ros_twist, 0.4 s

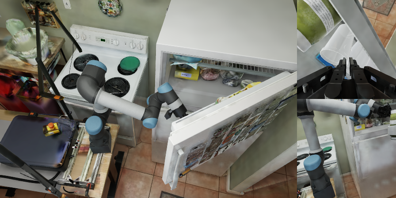R 610 -178 414, 52 -65 -55, 32 75 -58, 6. Camera 326 -713 1481, 4 58 -81, 100 -6 0

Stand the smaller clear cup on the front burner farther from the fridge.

twist: {linear: {x: -0.008, y: 0.026, z: 0.041}, angular: {x: -0.07, y: -0.11, z: 0.00}}
gripper: {position: 0.000}
